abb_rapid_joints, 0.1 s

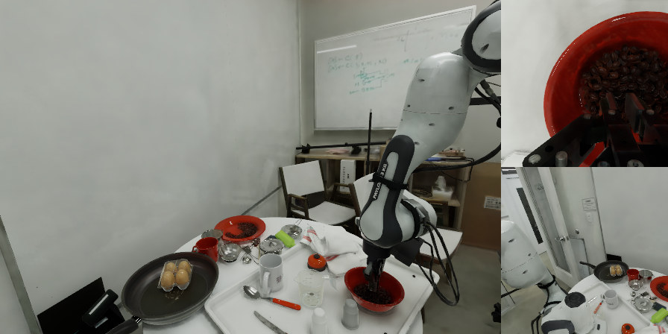R joints -14 51 -3 -123 23 174 -25, 471 -173 49, 0 0 -100, 24 97 0, 16. Camera 422 545 606, 53 -81 -24, -84 -54 -6
MoveAbsJ [-13.7,51.0,-3.0,-123.0,22.8,173.7,-24.5], vmax, fine, tool0;
g_MoveTo 16.3;

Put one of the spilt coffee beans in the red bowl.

MoveAbsJ [-13.6,50.0,-3.2,-123.7,22.8,173.4,-24.5], vmax, fine, tool0;
g_MoveTo 19.3;
